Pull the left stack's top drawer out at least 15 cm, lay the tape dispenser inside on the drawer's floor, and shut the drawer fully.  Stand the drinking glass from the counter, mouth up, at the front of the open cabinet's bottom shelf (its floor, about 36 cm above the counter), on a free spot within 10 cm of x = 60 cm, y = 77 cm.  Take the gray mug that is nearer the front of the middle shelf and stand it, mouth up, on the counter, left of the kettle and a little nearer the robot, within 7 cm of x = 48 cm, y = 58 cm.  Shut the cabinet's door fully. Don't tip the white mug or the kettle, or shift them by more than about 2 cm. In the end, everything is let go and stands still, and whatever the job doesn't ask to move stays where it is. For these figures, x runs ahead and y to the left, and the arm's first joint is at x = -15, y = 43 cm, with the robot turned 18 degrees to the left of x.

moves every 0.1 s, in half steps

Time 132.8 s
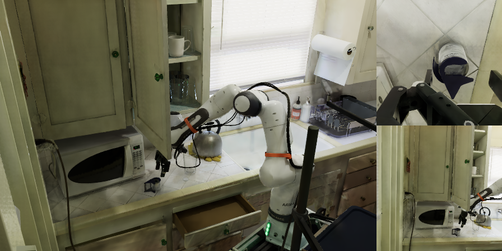C526 R462766642478597489542499409076e570646606

R460602492499492504500
R451596495500496506500
R451578500500498506500
R454564503
R460542505
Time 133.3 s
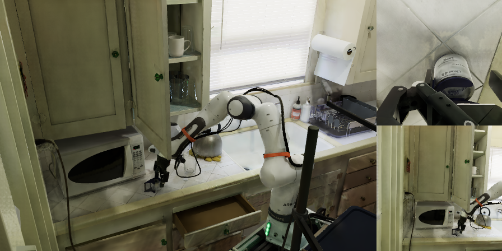C526 R460780640479597488545499411076e565653610

R464526506
R468516508
R470512508
R475512506501502504460
R484512503499502502460
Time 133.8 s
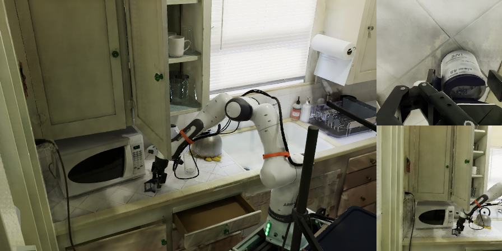C526 R456782641477597489545500411068e563655611

R491508501500500500460
R497504501500500500460
R502498501500500500460
R504498499500500500460
R504498499500500500460
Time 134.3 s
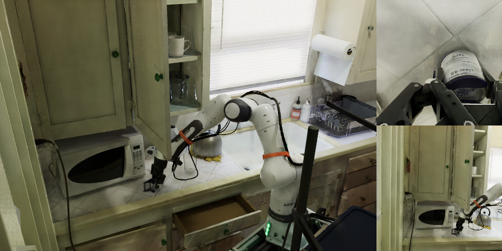C526 R455783641477597489545500411051e562656611

R504498499500500500460
R504498499
R504498499
R504498499
R504498499
R506476494
R508454488
R512432483
R516414474
R520428473
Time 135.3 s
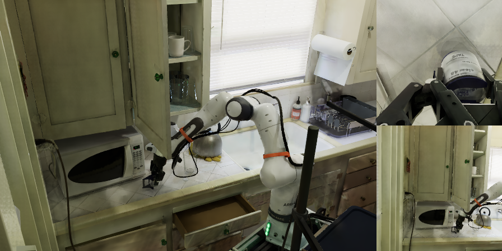C526 R454778642475596490545502411051e563654610

R524450474495500496490
R522472478496500494490
R522488480493500495490
R517492483493500495490
R516492484493500495490
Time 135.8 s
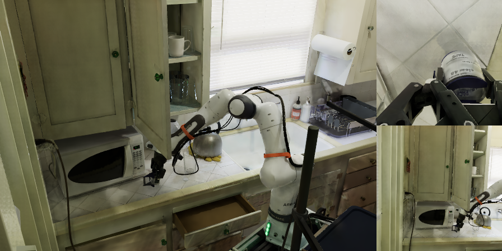C526 R456773640476597490544502410051e565650608

R511488487
R508488490
R504490495
R503496497
hold
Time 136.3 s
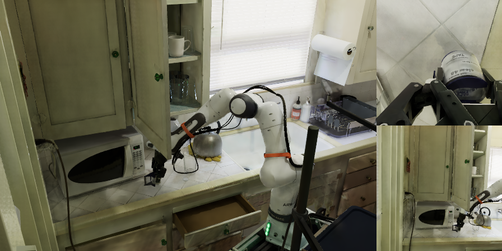C526 R457771638477597488544499410051e566649607

hold
R499504502
R497502503
R495502502
R495502502
R495502502
R495502502
R495502502
R495502502
R495502502
R495502502
R495502502
R495502502
R495502502
R510498497500516500490
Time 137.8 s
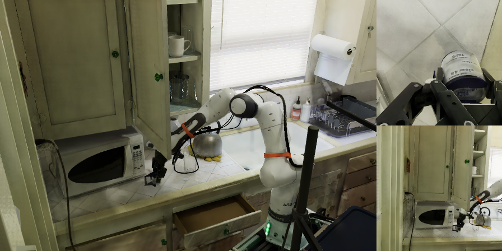C526 R457771638477597488544499410051e567649607

R522496491501532498490
R536492487501548498490
R551488482502554494490
R560482479505558493490
R567476479505560493490
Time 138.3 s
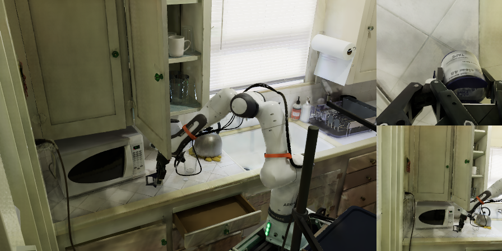C526 R461772637476597492519496402051e567646603

R567472477506560494490
R569472478506560496490
R571474478504560495490
R571474478504560495490
R571474480504560495490
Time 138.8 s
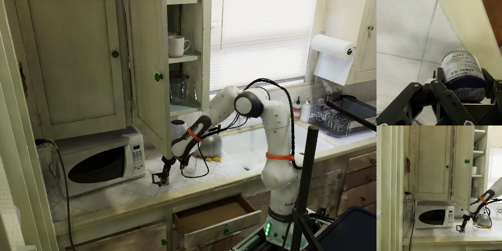C526 R469769634478598500484496401051e570639594

R569474480504560495490
R567474477504560495490
R567476477506560496490
R569476478506560496490
R569476478506558496490
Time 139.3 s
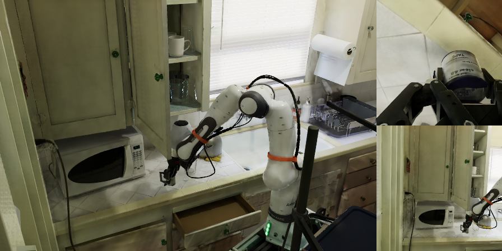C526 R478767631483598506450497413051e573634586

R576478476507558498490
R585478475507558498490
R598478469507558498490
R606478465508558501490
R611478462510554501490
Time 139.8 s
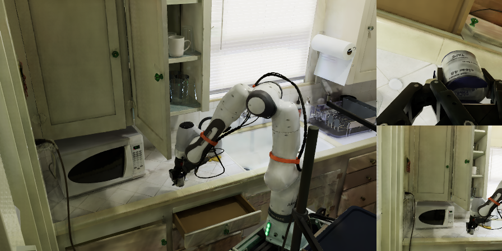C526 R490766626489599512423499436051e579629578

R616480460510552501490
R600480463509542503490
R600482463509540503490
R602482464511540506490
R599484465511538506490
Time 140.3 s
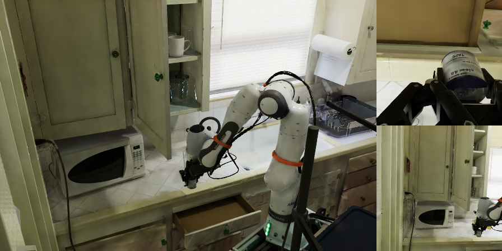C526 R505764621493598517410501457051e588626571

R604494464511538506490
R606502465511538506490
R586504473511530504490
R573526479509524503490
R563548484509522503490
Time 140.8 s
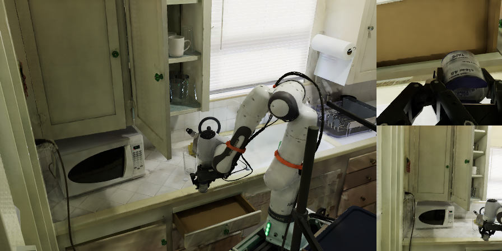C526 R520767616496597523403501477051e596624564

R546546489507518505490
R533564490505512504490
R518578491501508503490
R509594493499506504490
R501608492497506503490
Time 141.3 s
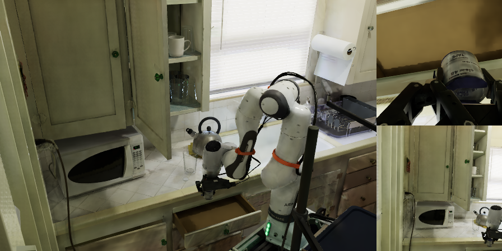C526 R527778615497596528402502482051e590626571

R489614494494506504490
R483616494492504504490
R482594498492504504490
R487594502495504502490
R489596502
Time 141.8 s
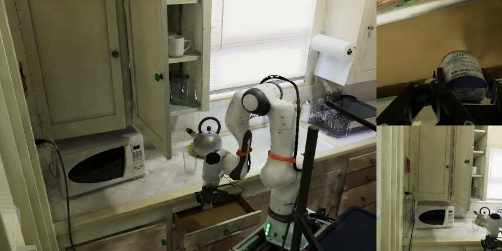C526 R526795615496597525401500483051e578634592

R491602501
R492586499
R492590499
R494586500
R496582501
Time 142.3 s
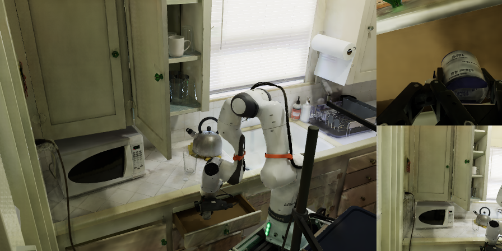C526 R525810615496597525401500484051e569645604

R496576499
R496564499
R496552499
R499542497
R499532497e498532531
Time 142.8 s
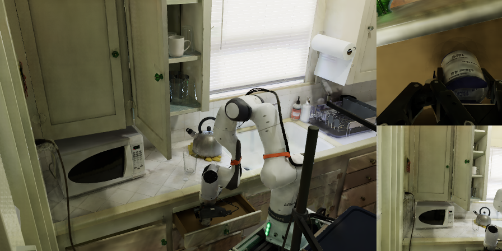C526 R524820615497597525401501484051e565654612

R501528498e505528529
R501518496
R501518496
R501518496
R501518496
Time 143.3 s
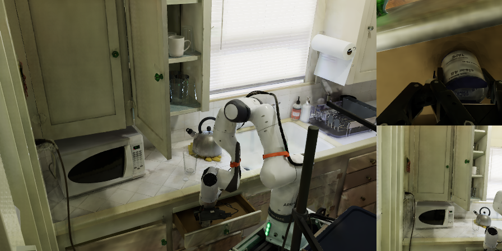C526 R524824616497597525401501484051e565658615

R500514494e514518526
R500508494e515512522
R503504492
R504502495
R504500495499500502525
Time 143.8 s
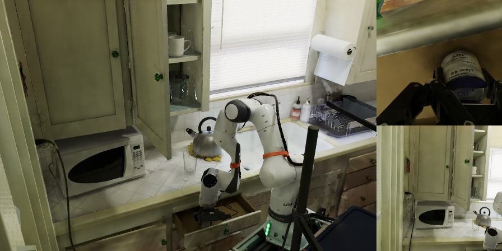C526 R524825616497597525401501484051e566660617

R504500495499498502525
R504500495500500500525
R506500496500500500517
R506500496500500500508
R504498495
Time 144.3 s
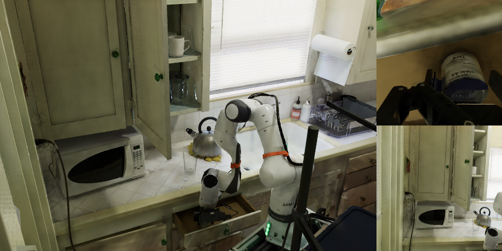C526 R524826615496597525401500484076e566660618

R503498497
hold
hold
hold
R501496503
R501496503
R501496503
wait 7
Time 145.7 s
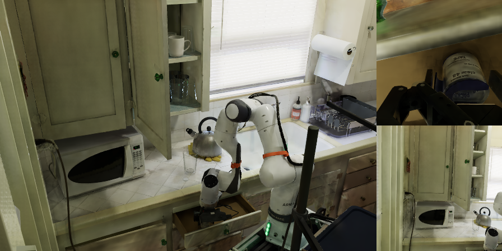C526 R524825615496597525401500484076e567660618

hold
hold
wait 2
R501454485
R503406473
R506380460501494498500
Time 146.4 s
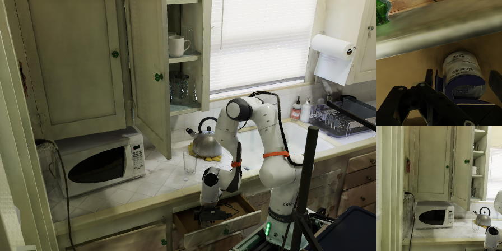C526 R524821613496597525401500485076e568656615

R508366454504488495500
R513394450508474488460
R517428445510462482460
R516458438512454479460
R515476440512450477460
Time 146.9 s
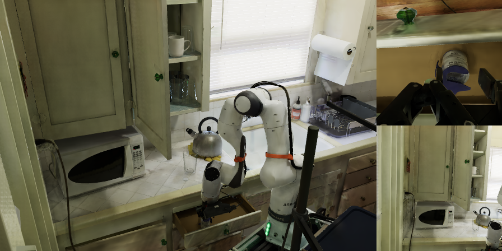C526 R527806604499596529406509467047e571641600

R512484441513448475460
R511486445515448476460
R508486446515448476469
R507486445515448476479
R505486444515448476489
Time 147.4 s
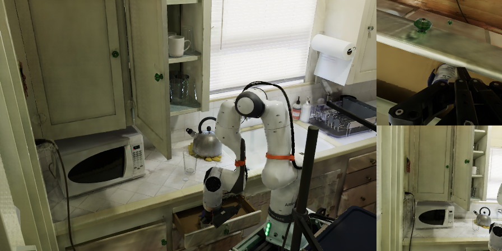C526 R530805594502593536421524444002e568639593

R505484444513448475500
R504490446513448475500
R503494450513448475500
R499520460513448475500
R496546469513448475500
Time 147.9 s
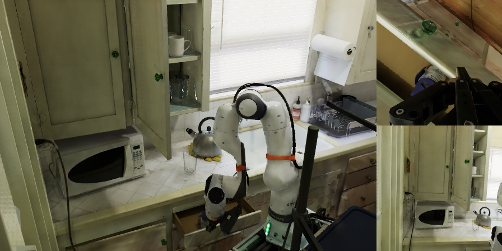C526 R533804585502589546450541424000e563639586

R493578476511450474500
R489604483509452474500
R485602488504464478500
R480596503501472479500
R472586520502478484500
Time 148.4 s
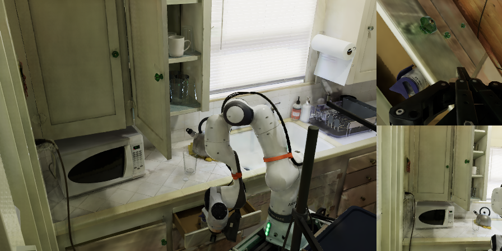C526 R533814583500585553473551418000e552649589

R461564546500484487500
R454546564499490491500
R460532554498494493500
R459524558498496495500
R454518571
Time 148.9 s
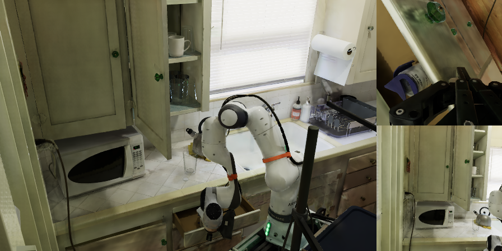C526 R529819593501584554480553418000e550655595

R446518587
R453518575
R448516581
R447516583
R445518589494496498500
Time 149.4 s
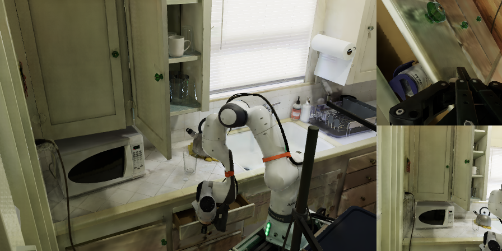C526 R523819606502584554480554418000e552655599

R451518578496496499500
R447518583
R450518582
R452518576
R457520563
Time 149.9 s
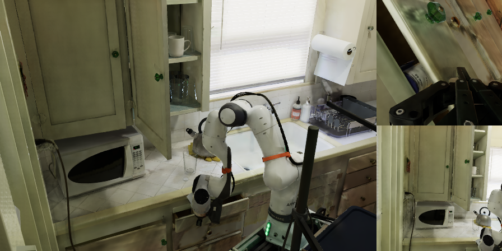C526 R517819619502584554480554418000e554656603

R461520556496496499500
R464520549496496499500
R466520541496496499500
R470520536494496498500
R473520529494496498500
